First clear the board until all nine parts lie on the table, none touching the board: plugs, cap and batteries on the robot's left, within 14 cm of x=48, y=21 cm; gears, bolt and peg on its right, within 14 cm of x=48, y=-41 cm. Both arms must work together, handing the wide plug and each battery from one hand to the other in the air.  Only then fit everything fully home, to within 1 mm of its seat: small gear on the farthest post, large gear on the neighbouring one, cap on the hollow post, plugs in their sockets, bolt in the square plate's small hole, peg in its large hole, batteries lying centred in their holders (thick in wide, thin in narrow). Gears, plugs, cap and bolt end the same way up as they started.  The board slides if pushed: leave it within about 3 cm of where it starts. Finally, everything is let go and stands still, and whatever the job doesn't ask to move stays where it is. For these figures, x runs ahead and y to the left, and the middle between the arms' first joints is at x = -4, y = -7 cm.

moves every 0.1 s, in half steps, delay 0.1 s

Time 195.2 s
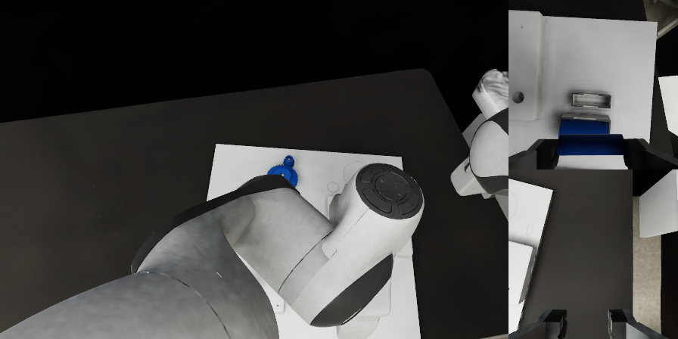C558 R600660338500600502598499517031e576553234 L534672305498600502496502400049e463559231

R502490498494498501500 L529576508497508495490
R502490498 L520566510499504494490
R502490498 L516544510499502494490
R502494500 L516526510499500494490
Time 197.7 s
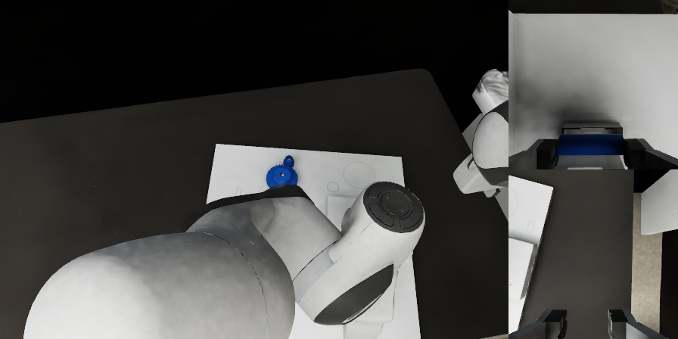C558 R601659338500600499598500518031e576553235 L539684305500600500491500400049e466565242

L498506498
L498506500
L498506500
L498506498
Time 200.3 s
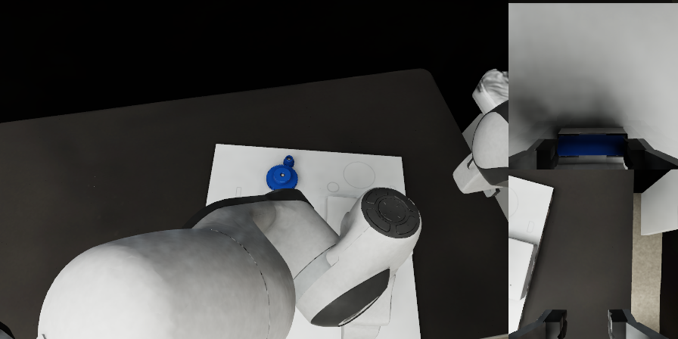C558 R600659338500600499598500518031e576553235 L539687306500600500491500400049e466567244

hold
L498500500500500500517
L498498500500500500517
L498498500500500500516
hold
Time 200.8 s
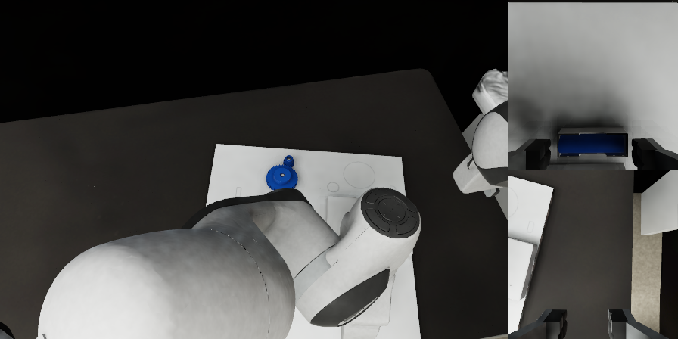C558 R600659338500600500598500518031e576553235 L538688306500600500491500400064e466566244

L500470498
L500442498
L483416503500482500500
L465396503498464500500
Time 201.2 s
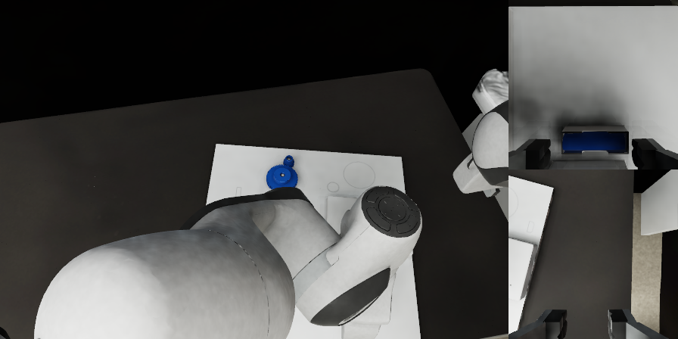C558 R600659338500600500598500518031e576553235 L539685306501600501492501400062e466565242

L417400507496440501500
L378412509496422501500
L345434508496410501500
L329452506496404501500
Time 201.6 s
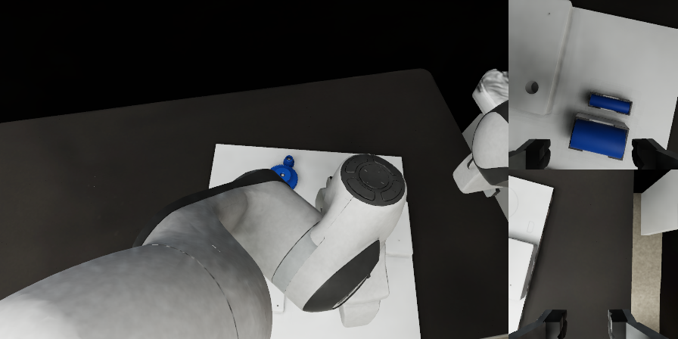C558 R600659338500600500598500518031e576553235 L529673311501600502519502402062e462560234

L327460504494402501500
L332464503494402501500
L336464502494402501500
L340464503494404499500
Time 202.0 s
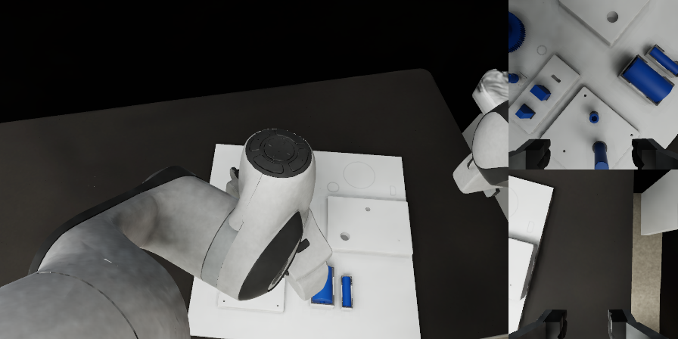C558 R600659338500600500598500518031e576553235 L503668316500600502562502422062e457556224

L344464504494404499500
L345464506495402497500
L349464507495402497500
L353464508495404497500
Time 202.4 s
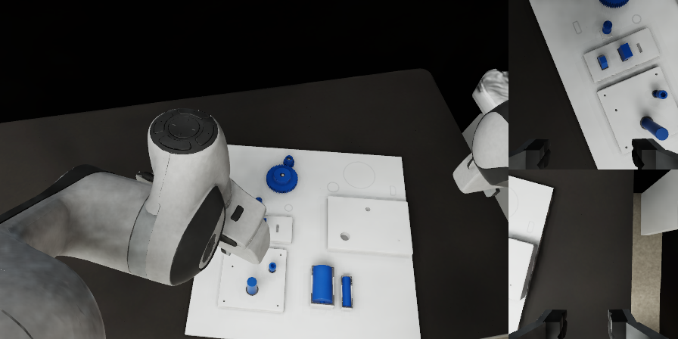C558 R600659338500600500598500518031e576553235 L478665320499600502591502460062e453554219

L370468505495412495500
L387470502495422495500
L416474501495438495500
L441478500495450495500
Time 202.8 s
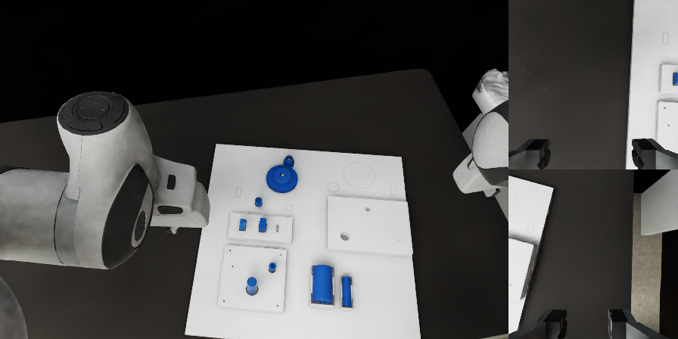C558 R600659338500600500598500518031e576553235 L456661323498600502600502501062e450554217

L472480498495468495500
L493482496495480495500
L505484495495490495500
L508486493495494495500
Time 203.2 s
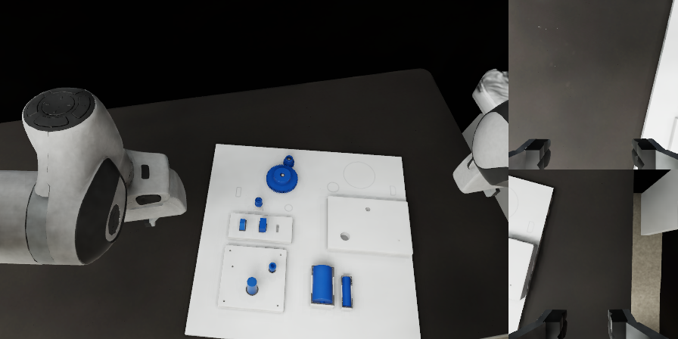C558 R600659338500600500598500518031e576553235 L450661323498600503599502516062e449554217

L508486493495494495500
L508486493495494495500
L507486495495496497500
L505490497
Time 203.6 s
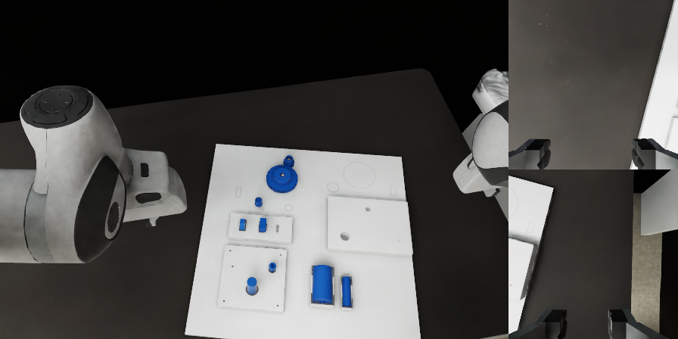C558 R600659338500600500598500518031e576553235 L450660323499600501598501518062e449554216

L504494499
hold
hold
hold
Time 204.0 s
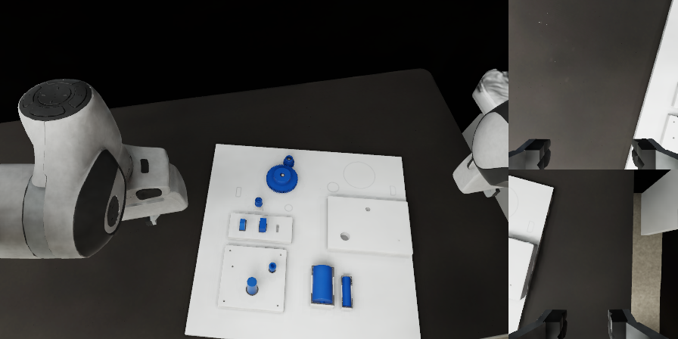C558 R600659338500600499598500518031e576553235 L451658322500600500598500519062e449554216

hold
hold
hold
hold
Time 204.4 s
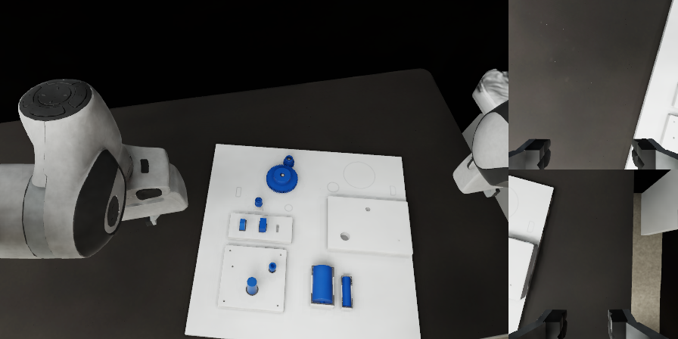C558 R600659338500600500598500518031e576553235 L451658322500600500598500519062e449554216

hold
hold
hold
hold
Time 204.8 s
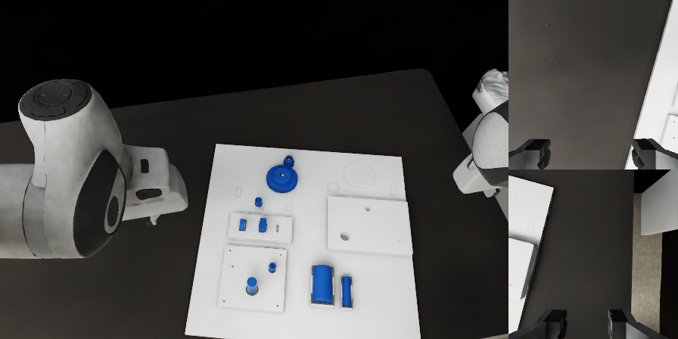C558 R600659338500600500598500518031e576553235 L451658322500600500598500519062e449554216

hold
hold
hold
hold
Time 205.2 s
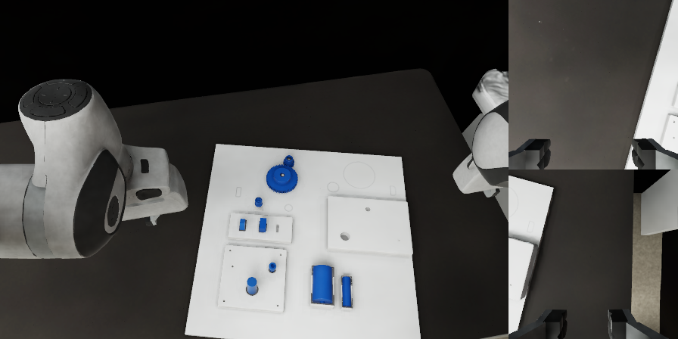C558 R600659338500600500598500518031e576553235 L451658322500600500598500519062e449554216

hold
hold
hold
hold
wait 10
done
